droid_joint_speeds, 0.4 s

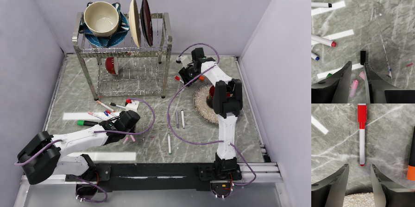R joints 8 131 107 -43 -15 -33, 506 -197 42, 35 33 -88, 72 -70 3, 41. L joints -52 72 33 -14 -25 -28, 221 117 64, 67 -18 -72, -25 -97 0, 24. Camera -172 20 956, 50 -3 -87, -1 -100 2

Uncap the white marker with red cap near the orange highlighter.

[0.00, 0.03, -0.05, 0.09, 0.00, 0.01, 0.53, -0.01, -0.01, 0.00, -0.01, 0.00, 0.01, 0.73]
